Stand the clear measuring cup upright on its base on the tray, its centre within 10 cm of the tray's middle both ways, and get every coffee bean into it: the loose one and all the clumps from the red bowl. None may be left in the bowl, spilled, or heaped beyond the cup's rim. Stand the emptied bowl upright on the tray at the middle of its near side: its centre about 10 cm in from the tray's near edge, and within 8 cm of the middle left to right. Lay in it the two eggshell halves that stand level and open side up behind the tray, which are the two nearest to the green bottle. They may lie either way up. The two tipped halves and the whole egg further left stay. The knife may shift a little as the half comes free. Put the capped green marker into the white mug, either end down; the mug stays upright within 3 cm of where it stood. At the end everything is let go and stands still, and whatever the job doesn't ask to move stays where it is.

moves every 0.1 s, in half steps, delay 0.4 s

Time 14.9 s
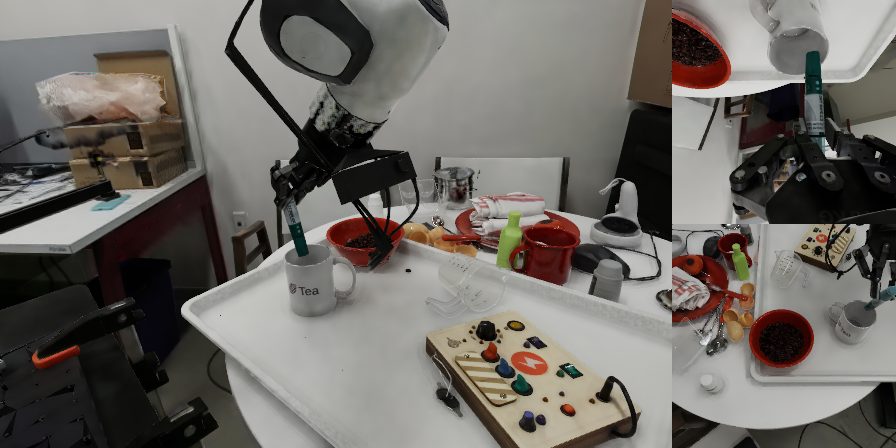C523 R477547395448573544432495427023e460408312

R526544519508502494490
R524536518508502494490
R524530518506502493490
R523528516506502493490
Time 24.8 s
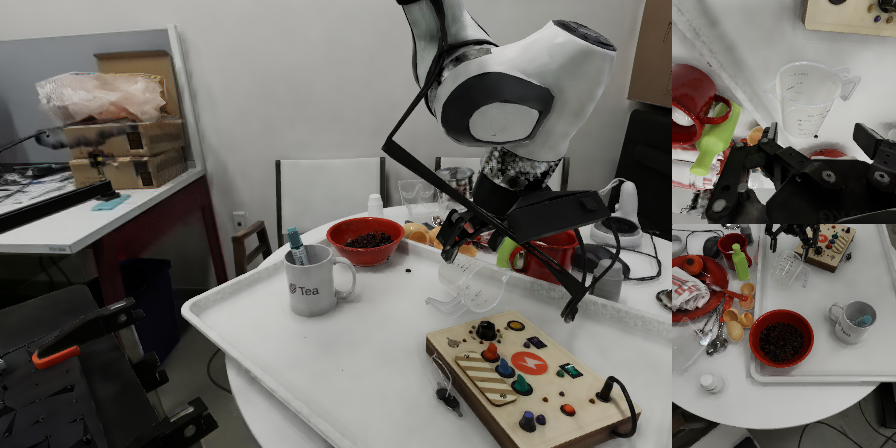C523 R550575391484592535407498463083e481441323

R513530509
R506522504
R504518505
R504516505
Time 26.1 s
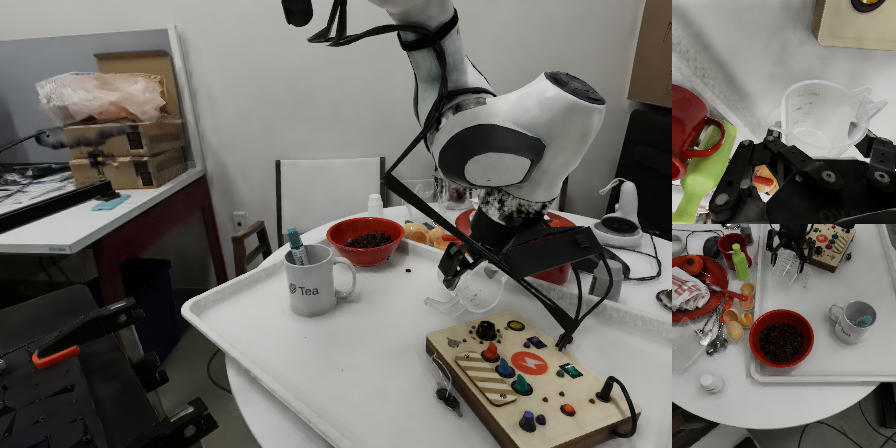C523 R550585391485592536407499464075e483448324

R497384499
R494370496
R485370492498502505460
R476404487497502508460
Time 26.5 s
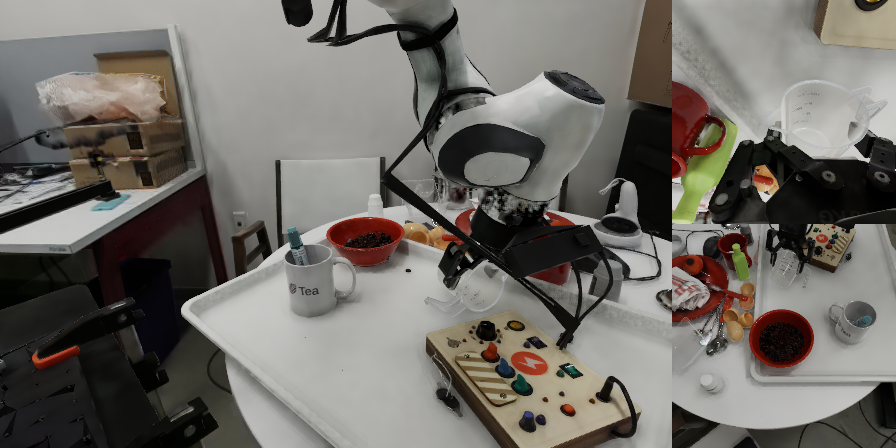C523 R551584392486592536407500463075e483447324

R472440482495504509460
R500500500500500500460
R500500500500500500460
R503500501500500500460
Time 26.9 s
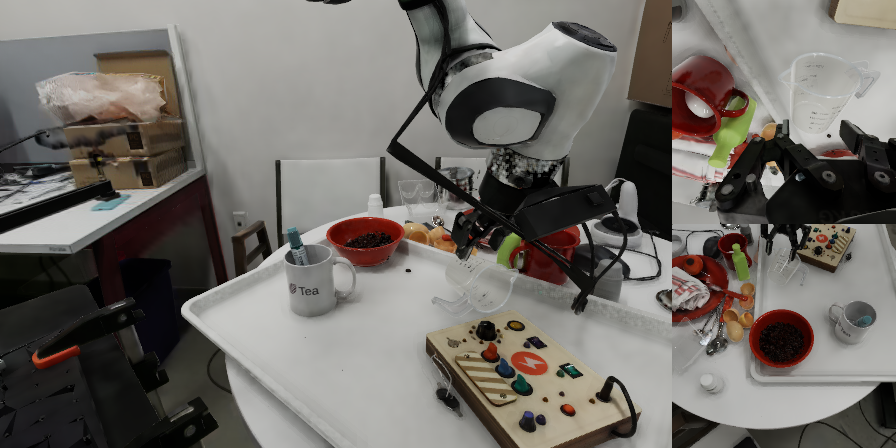C523 R555569395488592538408504462052e481441323

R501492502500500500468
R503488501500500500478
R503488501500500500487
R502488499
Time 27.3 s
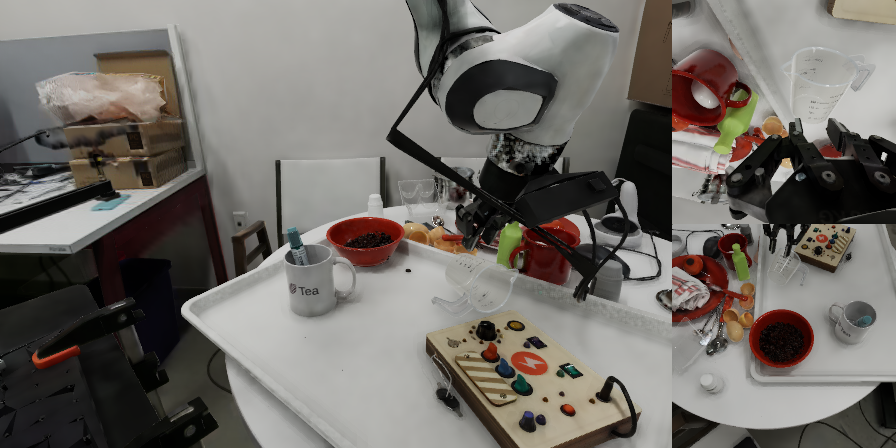C523 R554569395489592538408504462023e480438323

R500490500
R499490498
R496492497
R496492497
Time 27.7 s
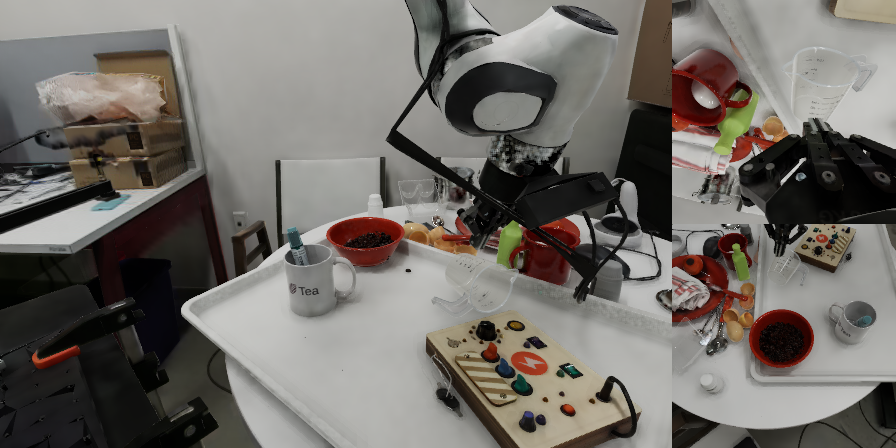C523 R555569395489592538408505462001e480439323

R496494497
R496494495
R495496494499502503540
R493498490498504505540
R491500486498506505540
R491502485497506508540
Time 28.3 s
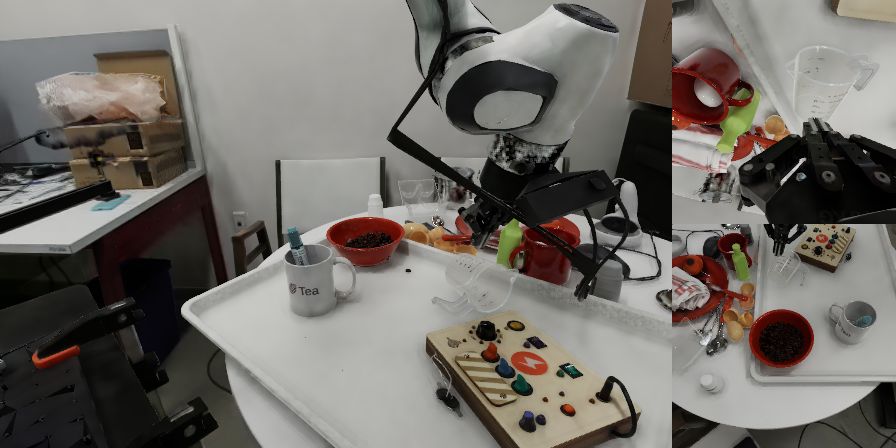C523 R555568395489592538408505461001e480439323

R489504485497508508540
R486504484496508511540
R486506484496508511540
R486506484495508509537
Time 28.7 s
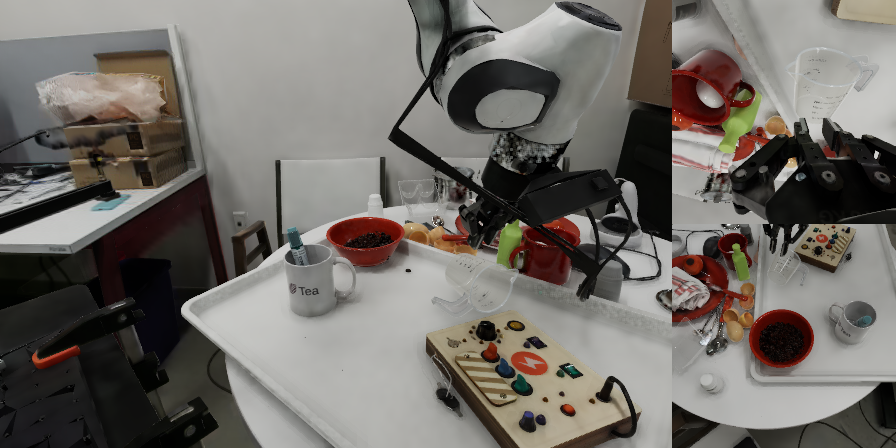C523 R556568394489592538407505462029e480439323

R491526486497508508528
R493546490496506506520
R497564493496504506511
R501574497497504504500
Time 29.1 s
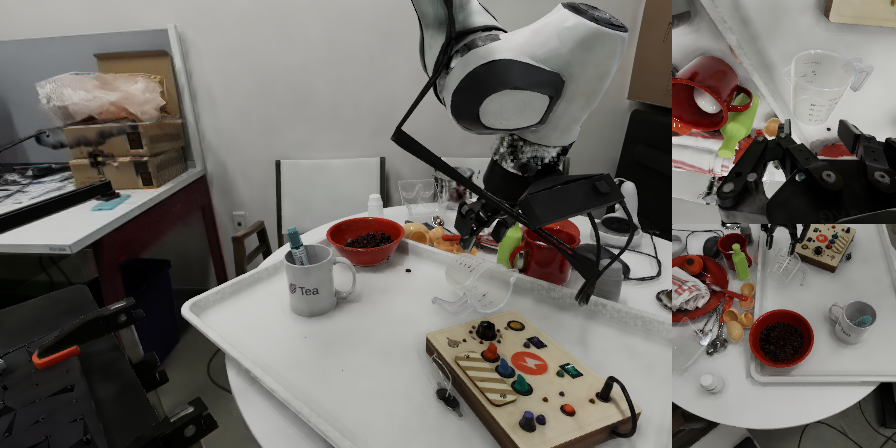C523 R555568393488592538406502465063e481439322

R509574500
R514558502
R518550505
R518544505
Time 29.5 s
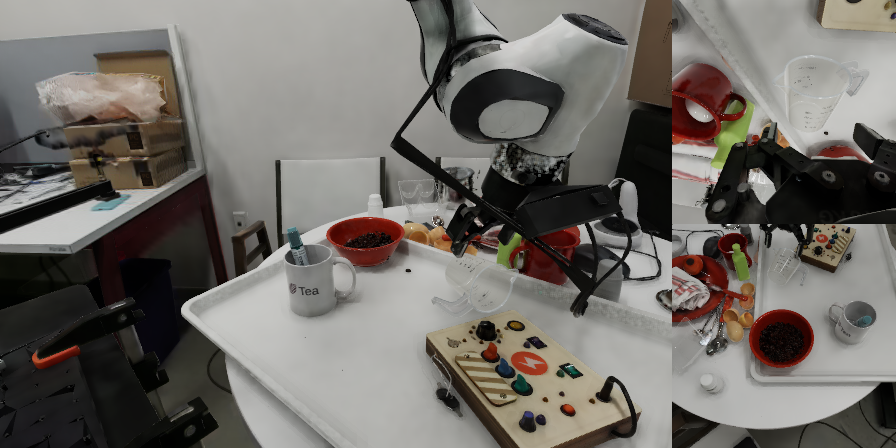C523 R553573392486592538406499466084e481441322

R516540506
R513534505
R512534503
R511534504
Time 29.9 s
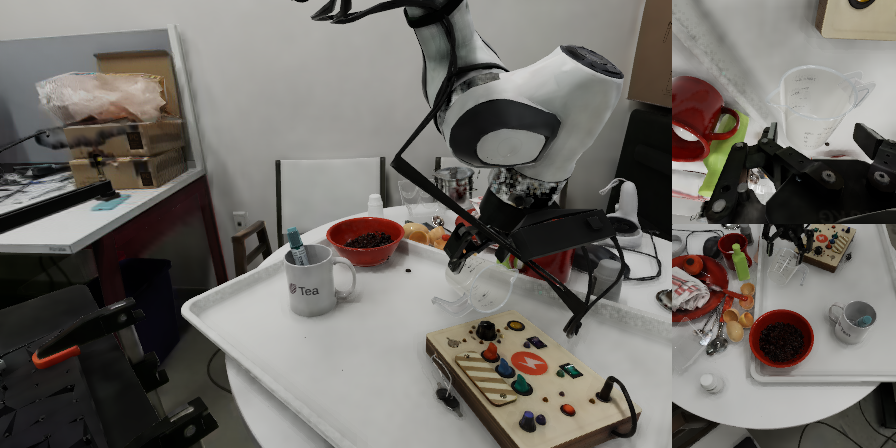C523 R553579392485591538406498466084e483446323

R511530504
R505528502
R502524499
R502522499
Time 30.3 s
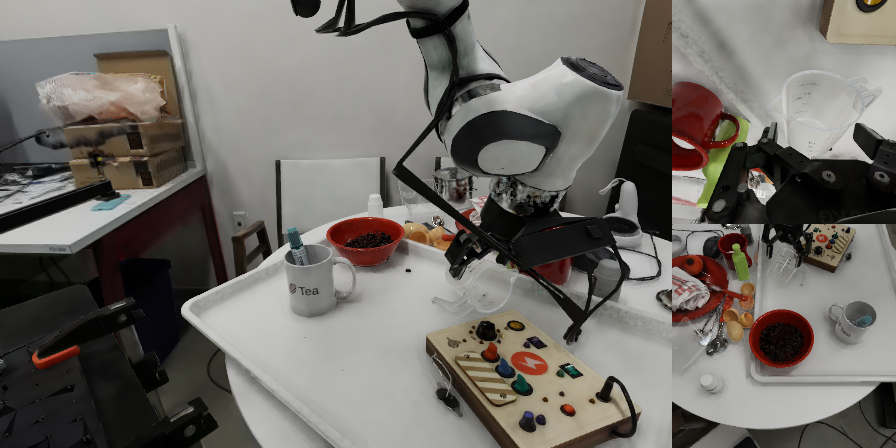C523 R554582392485591538406498467084e484448323

R500520500
R501518502
R501518502
R501518502499500498460
